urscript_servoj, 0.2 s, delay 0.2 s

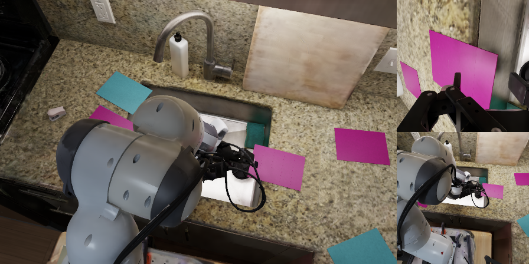R joints -17 14 -1 -142 -86 132 64, 402 -282 25, -4 -78 -62, 7 62 -78, 60. Camera -3 -165 1023, 46 5 -89, 12 -99 0
servoj([-0.3050, 0.2442, -0.0095, -2.4870, -1.4983, 2.3012, 1.1103])
rq_move(63)

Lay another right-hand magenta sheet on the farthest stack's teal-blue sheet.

servoj([-0.3047, 0.3185, -0.0154, -2.4513, -1.6014, 2.2544, 1.2170])
